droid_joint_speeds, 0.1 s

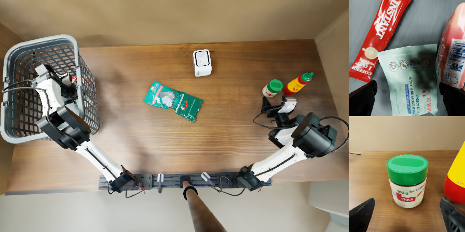R joints -46 128 38 74 -46 -10, 386 -471 46, 98 3 -19, 3 -100 -1, 98. L joints 35 136 117 -61 6 10, 420 529 58, 21 1 -98, 40 -91 8, 87. Camera 43 34 905, 29 1 -96, -2 -100 -2

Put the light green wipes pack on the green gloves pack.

[0.00, 0.00, 0.00, 0.00, 0.00, 0.00, 0.04, 0.01, 0.01, 0.03, -0.03, 0.03, 0.03, 0.14]
